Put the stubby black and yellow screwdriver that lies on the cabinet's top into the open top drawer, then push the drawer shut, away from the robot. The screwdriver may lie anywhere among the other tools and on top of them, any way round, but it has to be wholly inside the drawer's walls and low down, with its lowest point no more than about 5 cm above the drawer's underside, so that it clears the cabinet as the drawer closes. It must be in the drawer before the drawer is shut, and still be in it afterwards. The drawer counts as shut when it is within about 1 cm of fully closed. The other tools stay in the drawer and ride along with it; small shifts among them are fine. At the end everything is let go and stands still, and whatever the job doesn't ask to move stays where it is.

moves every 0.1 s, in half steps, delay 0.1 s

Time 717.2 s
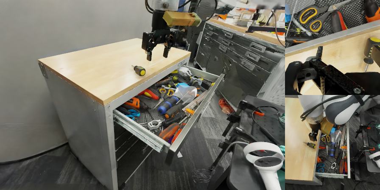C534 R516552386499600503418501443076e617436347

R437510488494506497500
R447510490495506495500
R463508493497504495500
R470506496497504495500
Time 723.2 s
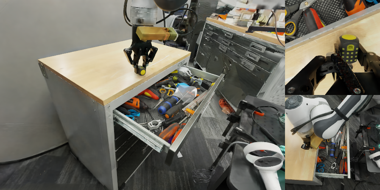C534 R501564381500600500413500452029e604446352

R496478499
R496478499
R496480499
R494486499
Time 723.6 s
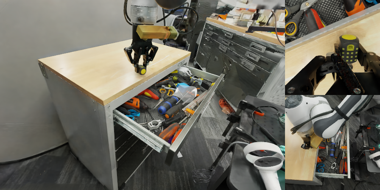C534 R501562381500600500412500452029e604446352

R494492499
R494500499
R494502499
R494504499
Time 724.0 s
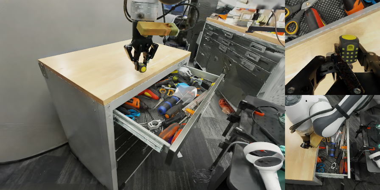C534 R501560381500600500412500452029e605445351

R494504499
R494506499
R496506499
R496506501
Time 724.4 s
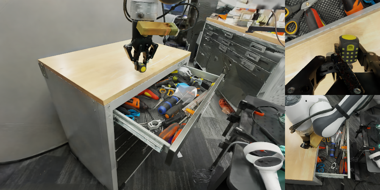C534 R501560381500600500413500451029e605445351

R496504501
R498504502
hold
hold
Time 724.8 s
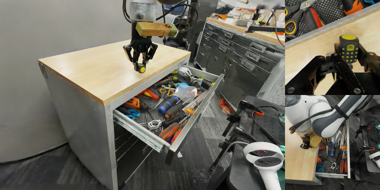C534 R500561381500600500413500451029e605446351

hold
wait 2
R510484481500492500490
R518470461500486500490
R530464436500474500490
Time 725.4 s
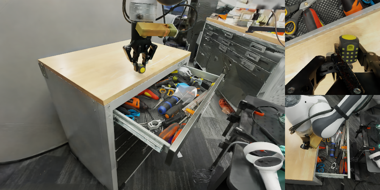C534 R500561380500600499414500450029e605445351

R545462421502464500490
R549468434502470498490
R558478431502468498490
R560488430502462500490
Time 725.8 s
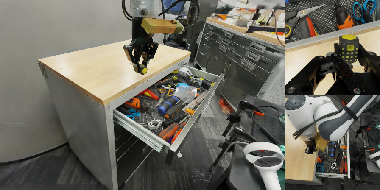C534 R501557370500600499423499437029e608442348

R553494447502470500490
R552496440504468503490
R551496436504464503490
R542496451503472505490
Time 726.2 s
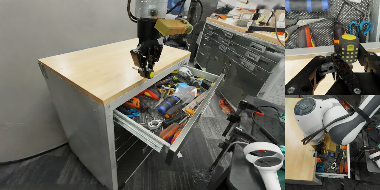C534 R507557360502600498435500424029e611439345

R542502449503468505490
R540510448503462505490
R537536454503468505490
R532560461503478505490
